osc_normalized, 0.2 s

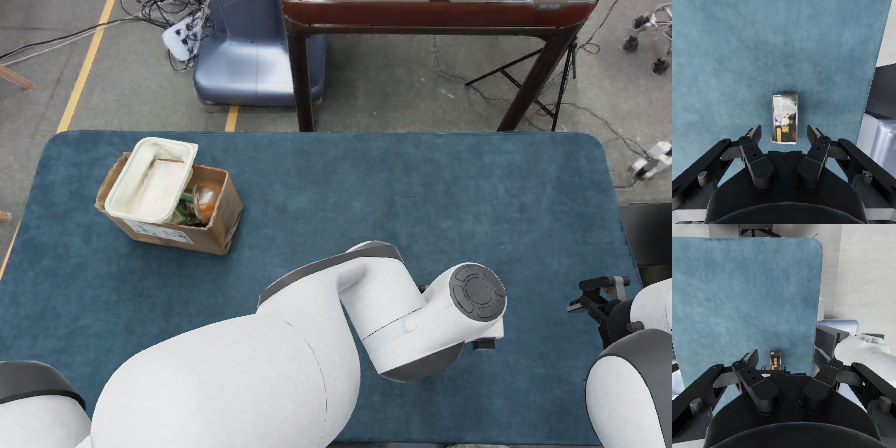R 313 -358 321, 1 -1 -100, -100 -3 -1, 85. L 358 -191 89, 0 0 -100, -100 -1 0, 72. Camera 248 -31 867, 39 0 -92, 2 -100 0

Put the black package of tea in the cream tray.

[0.000, 0.000, 0.000, 0.000, 0.000, 0.000, -1.00, -0.006, -0.011, -0.015, 0.002, -0.001, -0.015, -0.69]
